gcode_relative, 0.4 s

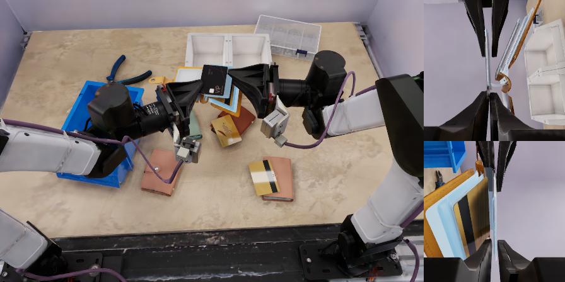R 349 -80 202, 11 99 0, 1 0 100, 6. L 321 -3 203, 41 -91 -4, -1 4 -100, 0. Camera -119 -15 702, 53 -2 -85, -4 -100 0

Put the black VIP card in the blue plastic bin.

T1 G91 G1 X0.5 Y-0.5 Z0.6 A0.1 B0.1 C-0.1 S0.0
T2 G91 G1 X-1.2 Y-0.9 Z-1.9 A-0.1 B0.2 C-0.1 S0.0
